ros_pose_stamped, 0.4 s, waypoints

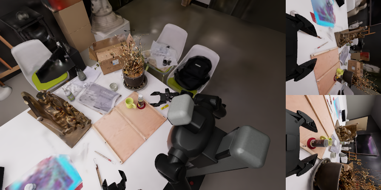R 426 -223 139, 82 47 -33, 50 -87 0, 92. L 277 441 234, 76 -31 -57, -38 -93 0, 92. Camera 73 366 1356, 30 -42 -86, -81 -59 0
right_pose: {position: {x: 0.4259, y: -0.2225, z: 0.1392}, orientation: {x: -0.789, y: -0.212, z: -0.557, w: 0.150}}
right_gripper: {position: 0.0924}
left_pose: {position: {x: 0.2765, y: 0.4409, z: 0.2340}, orientation: {x: 0.869, y: -0.171, z: 0.457, w: 0.088}}
left_gripper: {position: 0.0924}

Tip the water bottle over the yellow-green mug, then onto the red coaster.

right_pose: {position: {x: 0.4241, y: -0.2238, z: 0.1414}, orientation: {x: -0.788, y: -0.212, z: -0.558, w: 0.149}}
